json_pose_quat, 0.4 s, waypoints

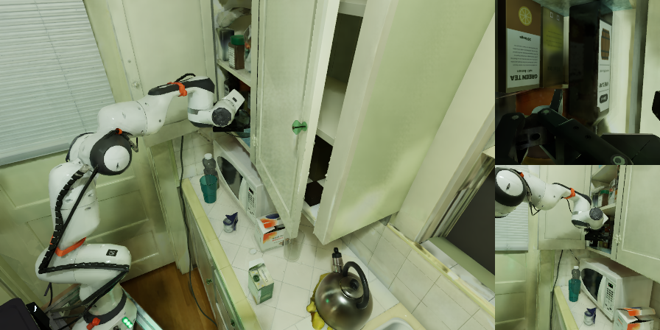R 821 150 489, 77 58 -27, -60 80 0, 88. Camera -77 -654 1006, 64 49 -59, 61 -79 1
{"arm": {"position": [0.821, 0.150, 0.489], "rotation": [0.575, -0.254, 0.754, 0.191], "gripper": 0.088}}

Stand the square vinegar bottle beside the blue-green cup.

{"arm": {"position": [0.911, 0.206, 0.476], "rotation": [0.649, -0.262, 0.668, 0.253]}}
